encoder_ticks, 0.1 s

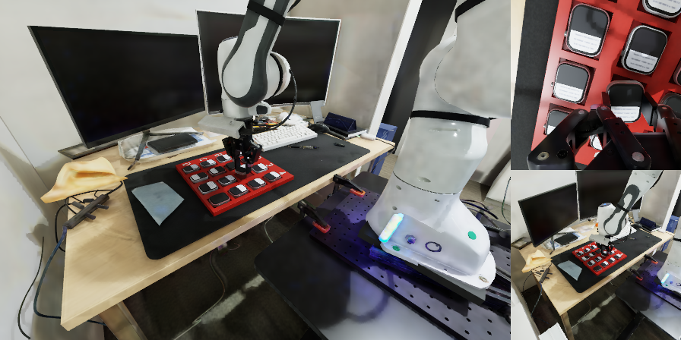R joints 26 10 -9 -148 2 155 94, 418 119 45, -4 -1 -100, 99 16 -4, 40. Camera -3 475 368, 61 -60 -52, -70 -72 1
2339,2164,1942,369,2072,3814,3118,40

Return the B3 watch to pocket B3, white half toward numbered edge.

2341,2170,1932,354,2091,3859,3196,27
